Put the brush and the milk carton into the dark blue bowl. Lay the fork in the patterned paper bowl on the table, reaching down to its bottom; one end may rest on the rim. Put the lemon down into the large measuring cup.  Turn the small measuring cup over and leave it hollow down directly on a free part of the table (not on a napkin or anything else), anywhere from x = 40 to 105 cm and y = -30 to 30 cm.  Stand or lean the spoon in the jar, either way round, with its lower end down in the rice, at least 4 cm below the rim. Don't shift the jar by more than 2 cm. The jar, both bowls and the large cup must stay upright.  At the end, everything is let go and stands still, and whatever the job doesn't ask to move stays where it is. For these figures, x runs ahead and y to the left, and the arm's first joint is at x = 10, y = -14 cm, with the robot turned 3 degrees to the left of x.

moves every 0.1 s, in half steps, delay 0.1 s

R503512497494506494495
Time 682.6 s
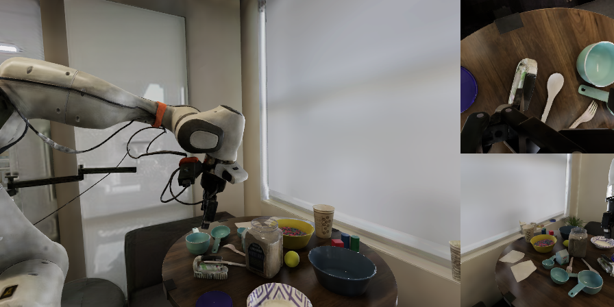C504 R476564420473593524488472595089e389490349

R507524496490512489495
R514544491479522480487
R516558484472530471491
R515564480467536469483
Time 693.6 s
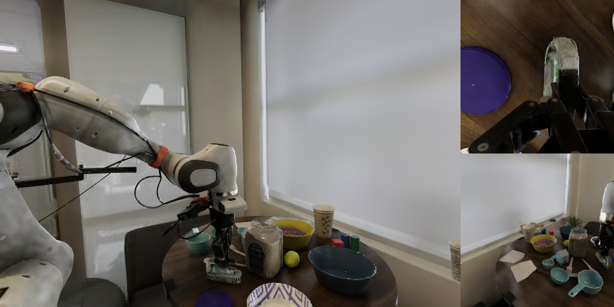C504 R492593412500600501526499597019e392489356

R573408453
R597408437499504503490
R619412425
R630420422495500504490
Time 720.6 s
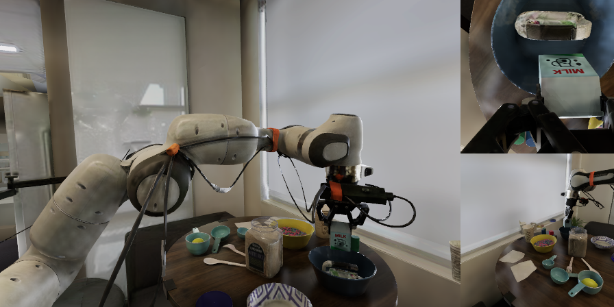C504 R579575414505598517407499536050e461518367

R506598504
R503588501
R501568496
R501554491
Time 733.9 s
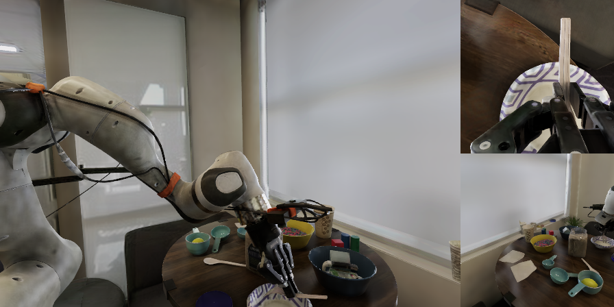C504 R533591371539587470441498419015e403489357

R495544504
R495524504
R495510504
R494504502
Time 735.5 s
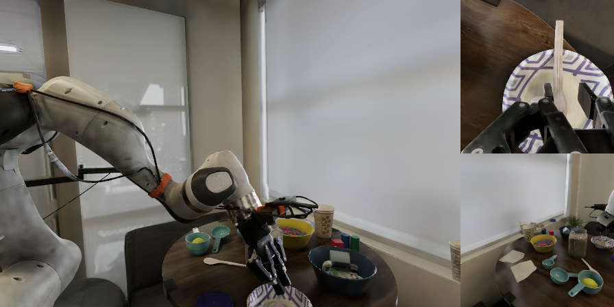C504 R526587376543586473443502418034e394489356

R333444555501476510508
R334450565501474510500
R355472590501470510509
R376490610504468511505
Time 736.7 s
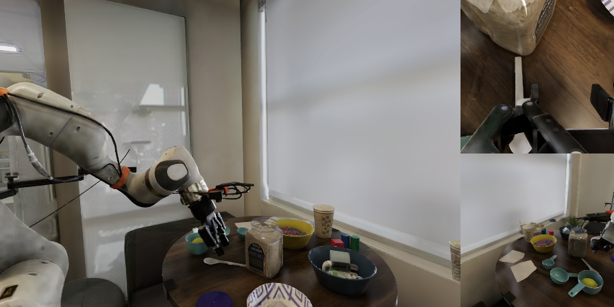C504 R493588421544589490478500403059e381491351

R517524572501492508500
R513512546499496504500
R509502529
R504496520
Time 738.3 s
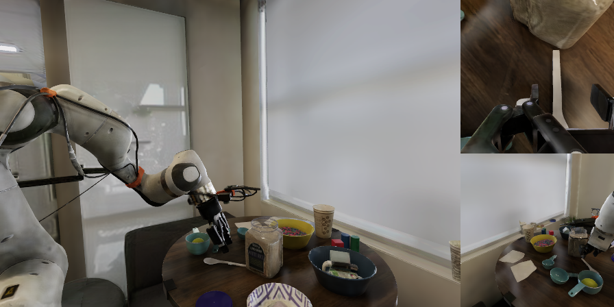C504 R496592433541591491481499402059e393489358

R510518497502498499475
R518536496502496499475
R526554496502496499477
R531568498503496501487
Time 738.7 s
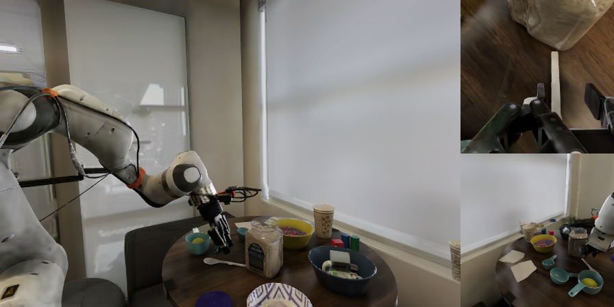C504 R497594432541591491482498402043e395489359

R529568499
R527562500
R520542502
R515524506506498498500
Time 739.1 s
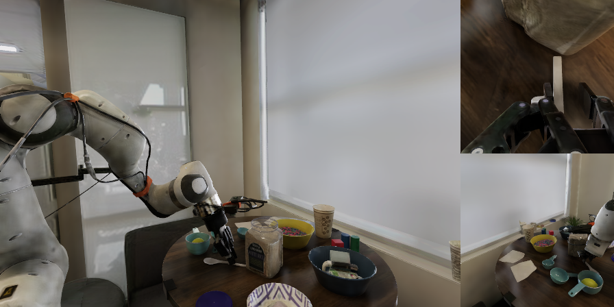C504 R500603431540591490482497402034e401489362

R509510508505498496500
R509502508505498496500
R506500506505498496500
R506500506506498498500
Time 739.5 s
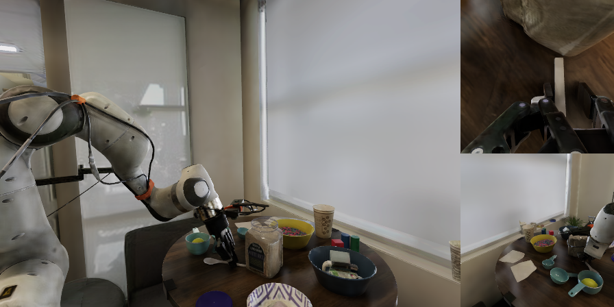C504 R501605431540591490482497402034e403489363

R506502504506498498466
R503504501504498499466
R497504499502498499469
R495504497500500500479
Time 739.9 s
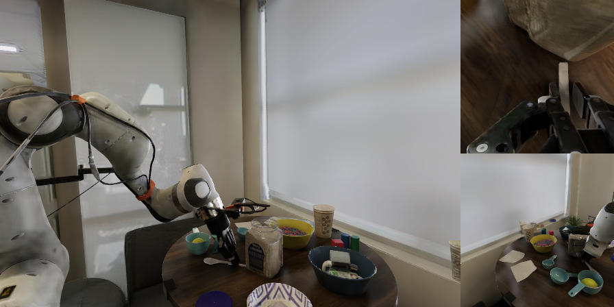C504 R502604431541591493483500401017e403489363

R496502499500500500487
R495502497498500501489
R495502497498500501489
R495502497498500501489
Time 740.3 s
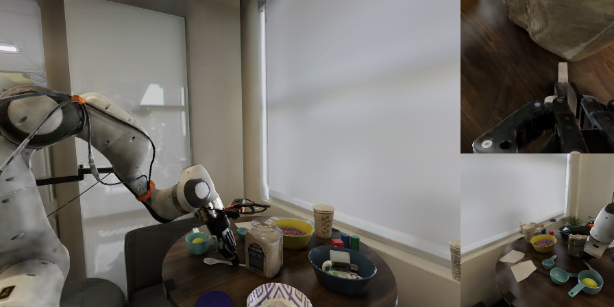C504 R502605432541591493483500401011e403489363

R495502497
R495502497
R495502497
R497502497
R497502497
R497502497
R497502497
R492482494
R485462494
R479434494
R474408498
R473388500
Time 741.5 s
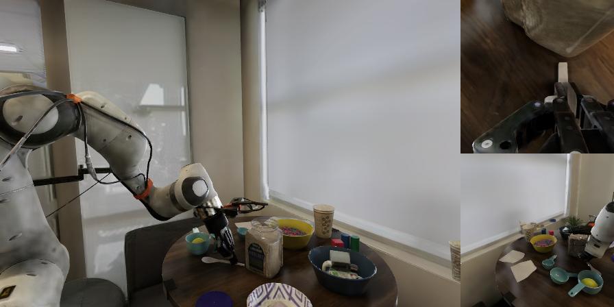C504 R500602431541591491482498402011e400489362

R473378500
R473378500
R475380502504496501490
R477382501505496503490
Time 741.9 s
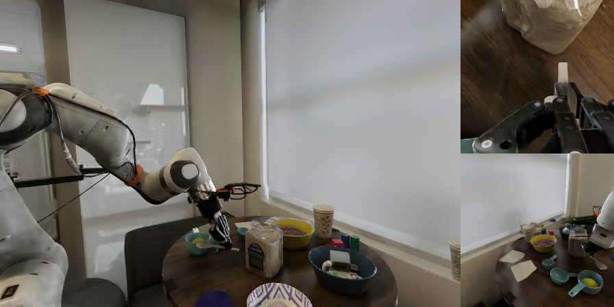C504 R496588430542590490481498402011e390489356

R477384501505496503490
R486386496
R494388494504498501490
R512386479503506489490
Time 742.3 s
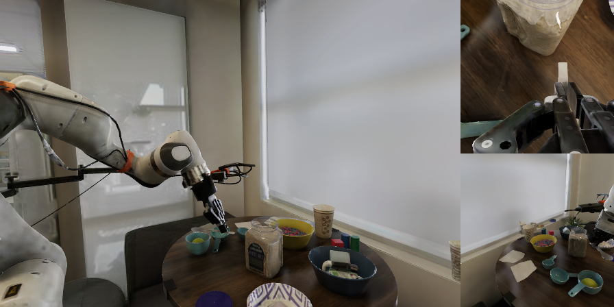C504 R493574428544589489481498402011e383491351

R527384468499512477490
R551376450494520464490
R569368435489526455490
R593374438485530448490
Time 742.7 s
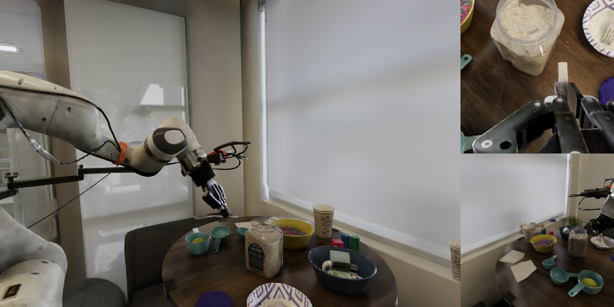C504 R497559422553583484474499403011e378492349

R612384449483534447490
R628414473480536446490
R640442496478538446490
R646474522477536451490
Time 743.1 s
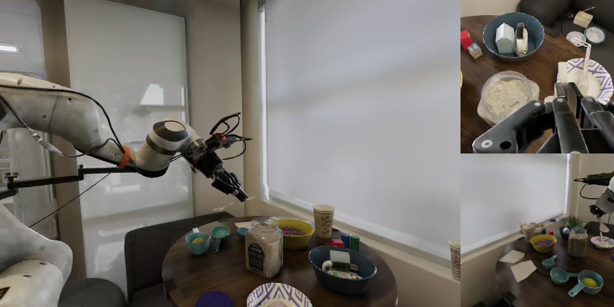C504 R511544412571562466458498409011e377492355

R650496541479532456490
R634506549485526467490
R619508547492520475490
R586502537498514486490
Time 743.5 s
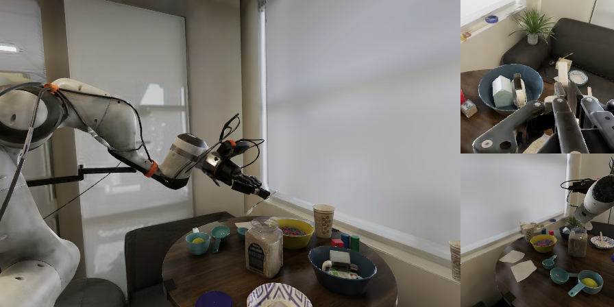C504 R529544415576536446443497418011e397490366

R557496526502510493490
R533488517503506497490
R520482510504504499490
R515482506
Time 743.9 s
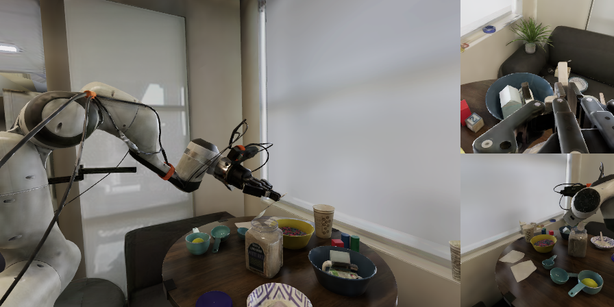C504 R535545418576534444441498419011e408490369

R512486504
R512492504
R509498503
R507502502
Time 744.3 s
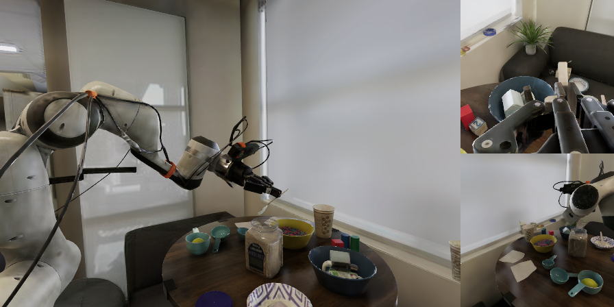C504 R536543418575534444440500420011e408490369

R504502501
hold
hold
hold
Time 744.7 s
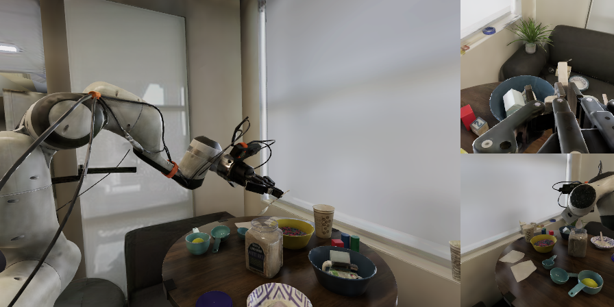C504 R537544419575535443440500420011e410491370

hold
hold
hold
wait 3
R497516497
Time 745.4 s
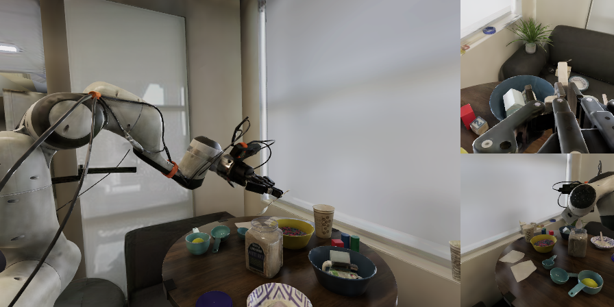C504 R537544419575535444440499420011e410491370

R497536497
R497562497
R497586499
R498588501
R499582504
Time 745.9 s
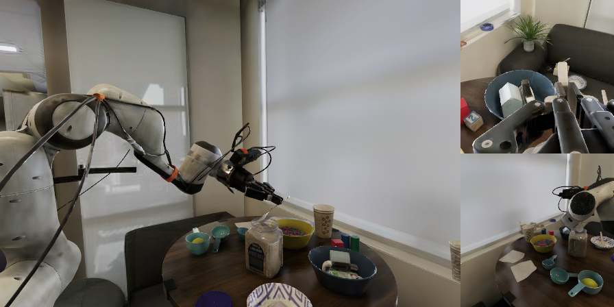C504 R536550418574535443440497420011e411491370

R499568504505500496490
R500560506505500496490
R498542507505500496490
R498528507505500496490
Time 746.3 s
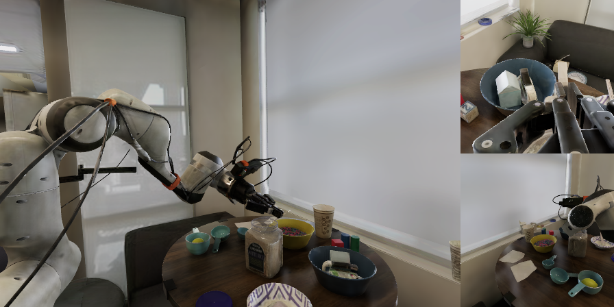C504 R537559417574535443440497420011e415492371

R496516508504500494490
R496512508504498494490
R496510508504498494518
R496512506503500497519
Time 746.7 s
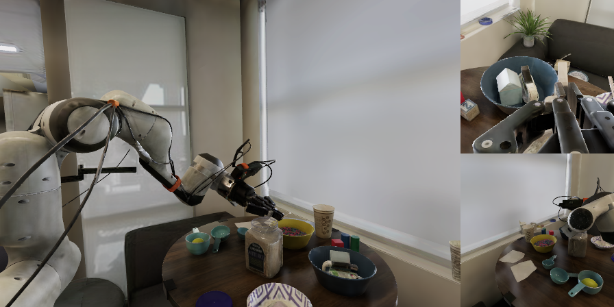C504 R537561418575535443440498420011e416492371

R499508503502500499518
R502506499502500499510
R488496508
R475488519
